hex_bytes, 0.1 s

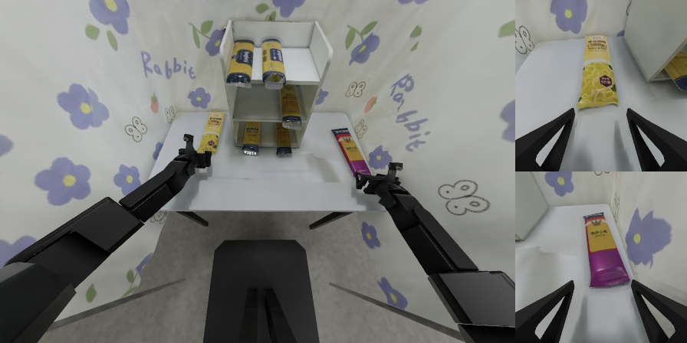R 467 529 288, 6 50 86, 100 2 -8, 85. L -250 528 402, 10 53 84, 99 0 -12, 77. Base. Camera 587, 1 87 50, 100 -1 0

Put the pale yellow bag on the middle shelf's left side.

7EA8217FB7ED7F27FE2237EF7E580080D7FA7FF37A800800800
